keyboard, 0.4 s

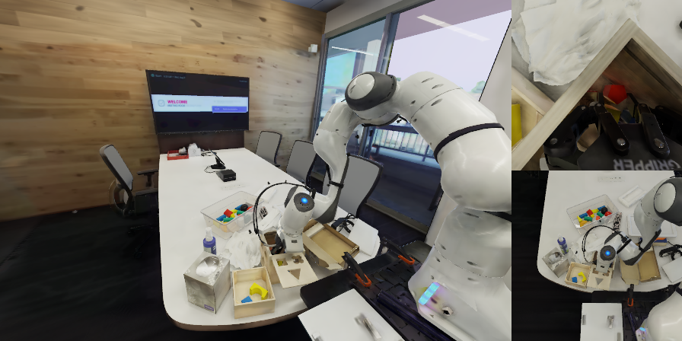R 97 605 640, -19 92 33, 61 -15 78, 41. Camera 656, 1 34 94, 100 -2 0

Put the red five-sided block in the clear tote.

> a1 r1 s1 x18
